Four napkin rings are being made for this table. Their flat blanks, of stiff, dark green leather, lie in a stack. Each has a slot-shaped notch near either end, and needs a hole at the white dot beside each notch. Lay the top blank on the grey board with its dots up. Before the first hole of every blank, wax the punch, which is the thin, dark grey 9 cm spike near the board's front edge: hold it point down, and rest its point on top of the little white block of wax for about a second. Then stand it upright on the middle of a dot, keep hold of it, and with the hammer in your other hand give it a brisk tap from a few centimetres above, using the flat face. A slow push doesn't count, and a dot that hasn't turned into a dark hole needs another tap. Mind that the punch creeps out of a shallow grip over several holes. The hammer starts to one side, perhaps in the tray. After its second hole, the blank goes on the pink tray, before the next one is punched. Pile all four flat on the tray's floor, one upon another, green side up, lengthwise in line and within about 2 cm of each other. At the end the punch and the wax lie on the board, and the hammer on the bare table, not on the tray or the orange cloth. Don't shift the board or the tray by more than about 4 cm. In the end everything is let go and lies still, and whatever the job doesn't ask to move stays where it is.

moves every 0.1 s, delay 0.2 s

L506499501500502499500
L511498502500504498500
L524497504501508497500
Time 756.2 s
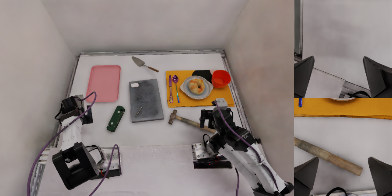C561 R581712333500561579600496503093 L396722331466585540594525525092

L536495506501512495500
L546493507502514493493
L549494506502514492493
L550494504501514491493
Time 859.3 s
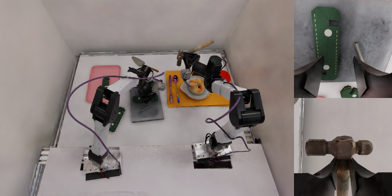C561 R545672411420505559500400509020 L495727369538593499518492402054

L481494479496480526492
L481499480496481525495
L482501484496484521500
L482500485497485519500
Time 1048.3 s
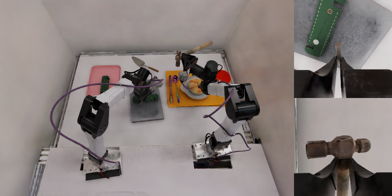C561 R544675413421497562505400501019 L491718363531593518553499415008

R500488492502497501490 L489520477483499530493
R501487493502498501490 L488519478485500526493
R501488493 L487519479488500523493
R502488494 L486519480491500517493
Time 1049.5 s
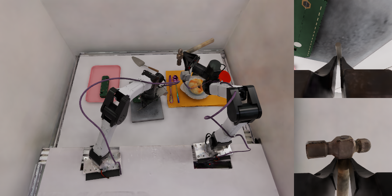C561 R545670411420494559506400498019 L490730358498600498554500416008

R500505501 L495517491498501506493
R500504501 L494515490497501506493
R500504501 L495513490497501506493
R500503501 L495511490497501506493
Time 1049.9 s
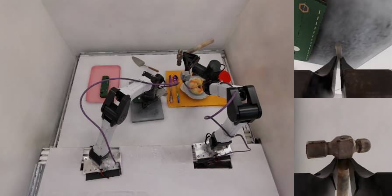C561 R545671411420494559506400498019 L490733358498600498555500416008

R500503501 L495510490497501505493
R500503501 L495509490497502505493
R500503501 L495509490497502505493
R500503501 L495508491498501505493
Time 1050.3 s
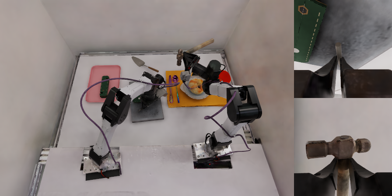C561 R545671411420494559506400498019 L490733358497600498555500416008

R500503501 L496506493498501504493
R500503501 L497502496499501503493
R500503501 L498499498
R500503501 L498498499
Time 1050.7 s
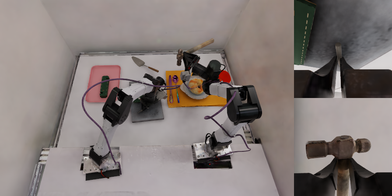C561 R545671411420494559506400498019 L489736356494600496554500416008

R500503501 L498498499
R500502500 L499498499
hold
hold
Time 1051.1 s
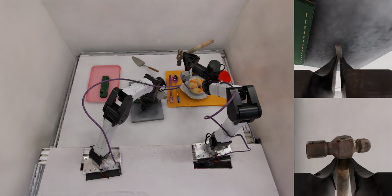C561 R545671411420494559506400499019 L489736356493600496553500415008

hold
hold
hold
hold
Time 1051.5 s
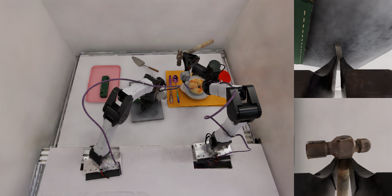C561 R545672411420494559506400499019 L488736355492600495553500415008

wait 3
L501484501
L501469501
L501466502502500498493
L500469502503500496493
L498472501506500491493
L498470505510500485493
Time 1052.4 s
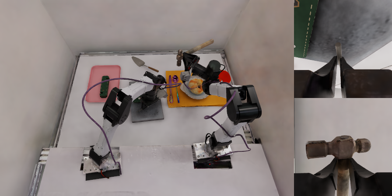C561 R545672411420495559506400499019 L489731356492600495553500415008

R495499498500499500490 L498471508514500479493
R489499496500498500490 L502473515517501474493
R477499491500496500490 L504477520519501471493
R468498486500494500490 L507479523520502470493
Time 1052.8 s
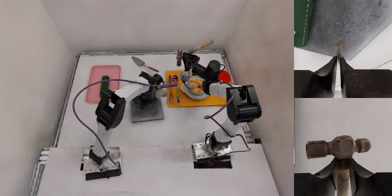C561 R545672411420495559506400499019 L486724354503600503553501415008

R458497482500492500490 L510480524520502469493
R457494481500493499490 L513477525521503468493
R459491482501494499490 L513476526522503468493
R462489483502495499490 L513474527523504468493
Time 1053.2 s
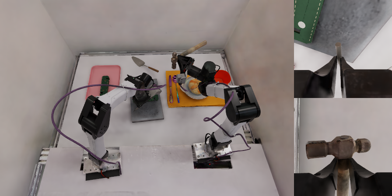C561 R535674407415496553506400502019 L484721355522597515555500416008

R463486483503495500490 L512475529524504468493
R463483484504495500490 L512475531524504468493
R462480484505495500490 L511476532525504468493
R461478484506495500490 L511474533525505468493
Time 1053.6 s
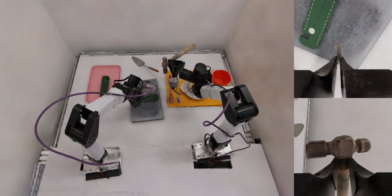C561 R520677400411500545503400507019 L484719358546584530556499417008

R460475485506495501490 L510472533527505468493
R459472487507494501490 L510469533528505467493
R458470488508494502490 L509466532529505467493
R458472489507494502490 L508463531529505467493
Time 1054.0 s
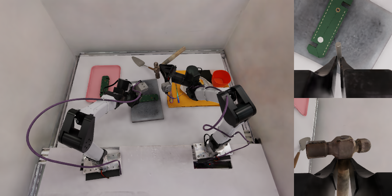C561 R510678394408503538501400509019 L483720363561569540556498417008

R457478489506495502490 L507460531529505467493
R456484490504495501490 L506461529529505468493
R456489491503495500490 L505467525527505470493
R458490491503495500490 L503467521527505472493
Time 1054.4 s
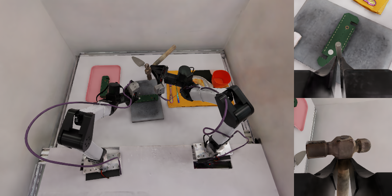C561 R497674388405501531501400506019 L483718370575543550557498418008

R470488496504497501490 L503465516524505478493
R473489497504497501490 L502468511521504484493
R476490499504498502490 L502472507519504488493
R478490499505498502490 L500479504515503491493
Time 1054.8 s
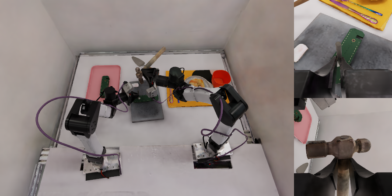C561 R486675383403503524499400508019 L483717376581520555556497417008

R482494500505499502490 L499488501511503494493
R487495500505499503490 L498488499509502496493
R491494503506500503490 L497488500509502497493
R493493504506500504490 L497490499508501498493
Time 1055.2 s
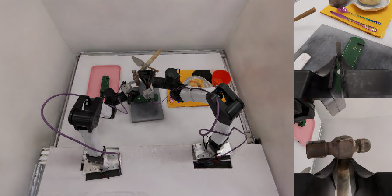C561 R482678382403505522497400509019 L484715377583510554555500416008

R493491503507500504490 L497493499506501498493
R494491502507500505490 L496493498506501498493
R494492501507500505490 L496493499506501498493
R495494500507500504490 L496493499505501498493
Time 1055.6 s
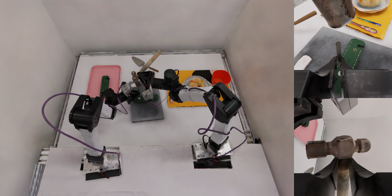C561 R481681382403506522496401510019 L484715377584508554554501416008

R495493500506500504490 L496492499505501498493
R496493499505500503490 L496491499505501498493
R496493499505500503490 L496491499505501498493
R496493499505500503490 L497492499505501499493
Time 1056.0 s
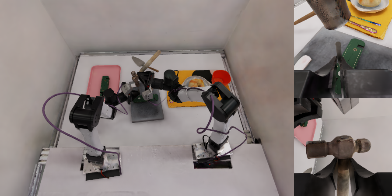C561 R481681383403504522498400508019 L484715377584507554554501416008

R496493499505500503490 L499494499504501499493
R496493499505500503490 L500495499503501500493
R496494499504500502490 L500497500
R498495499503500501490
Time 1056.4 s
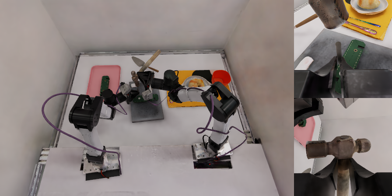C561 R480681383402503522499400507019 L484713377584505553553503415008

R499496500
R500497501
R500498501
hold
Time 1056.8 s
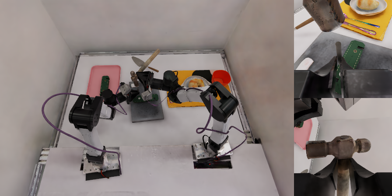C561 R480680382402501522500400504019 L484713377585504553553504415008

hold
R500504500 L499505502499499500493
R500509500500500501490 L498510503497499500493
R500513500 L498513503497499500493
R500517500500500501490 L499513502497499501493
R501517499 L500510502498500500493
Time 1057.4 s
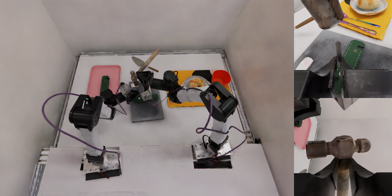C561 R479680383402500522501400503019 L483714377585505553553503415008

R501513498500500501490 L500505502
R501510498 L500506502499500500493
R501508498 L501505502
R501510498501500501490 L501504502499500500493
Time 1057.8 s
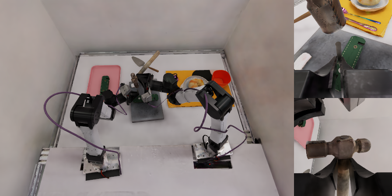C561 R479685383402500522501400503019 L483717377584507553553501415008

R501509498 L501504502
R501508498 L501502502
R501505498 L501502502
R501503498 L501502502
